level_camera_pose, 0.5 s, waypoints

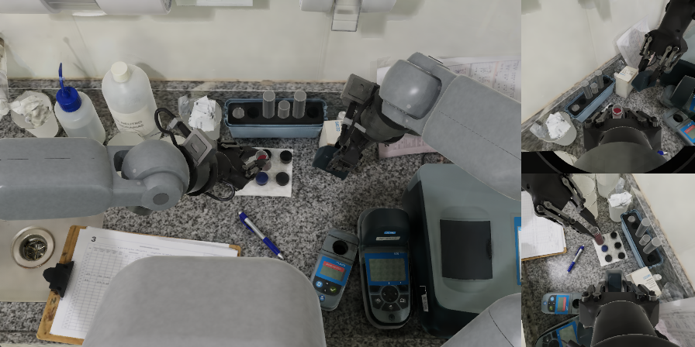R 130 1038 484, -28 96 10, 35 0 94, 39. L 1 1032 484, 54 70 47, 65 0 -76, 24. Camera 1183, 0 92 40, 100 0 0
R533759371472596510535500594039 L500758371554570547565500424024

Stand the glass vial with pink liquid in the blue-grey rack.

R533759371472596510535500594029 L484756387555564554570500429013
